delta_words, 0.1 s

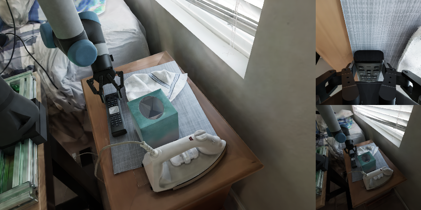R -237 526 527, 15 81 -56, 96 1 28, 47. Camera 554, -9 74 67, 99 12 0

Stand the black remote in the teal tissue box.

R right 1 up 5 away 1 tipaway 0 close 40
